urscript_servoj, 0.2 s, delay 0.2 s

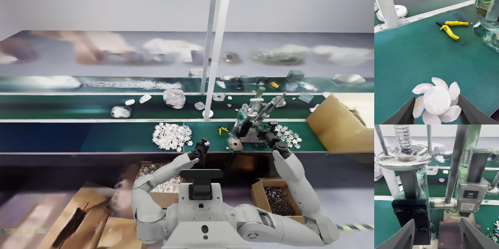R joints 23 -70 -49 131 -100 -43 -31, 510 -436 383, 97 5 -25, 5 -100 0, 49. L joints 36 26 -58 -112 61 36 -39, 586 -116 67, 76 -51 -40, -56 -83 0, 46. Camera -87 66 1126, 64 -2 -77, -2 -100 1
servoj([0.4013, -1.2284, -0.8530, 2.2878, -1.7467, -0.7419, -0.5456]) # right
rq_move(115) # right
servoj([0.6368, 0.4607, -1.0077, -1.9608, 1.0693, 0.6317, -0.6801]) # left
rq_move(125) # left

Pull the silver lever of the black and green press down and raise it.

servoj([0.4209, -1.3029, -0.9534, 2.2290, -1.8164, -0.7577, -0.5344]) # right
rq_move(117) # right
servoj([0.6704, 0.3538, -1.0473, -1.8935, 1.0534, 0.6408, -0.6985]) # left
rq_move(143) # left
